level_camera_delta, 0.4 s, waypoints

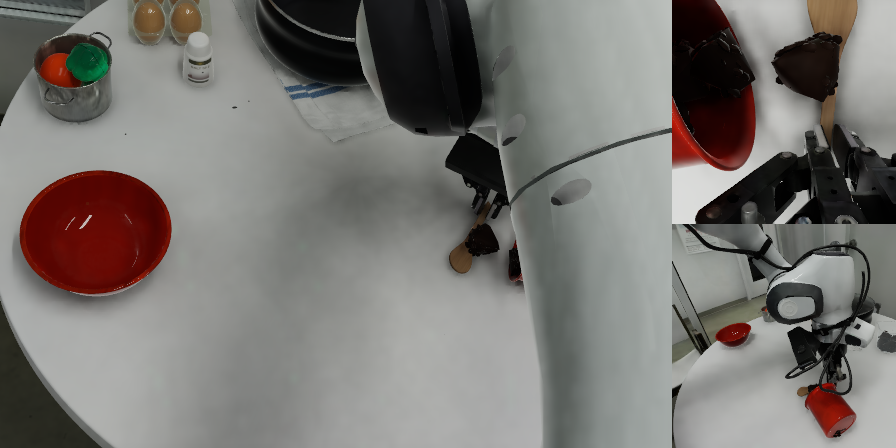R 323 848 641, 1 100 -2, -88 1 48, 9. Camera 862, 12 81 57, 99 -15 0

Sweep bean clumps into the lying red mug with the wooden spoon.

R512500498503493501491
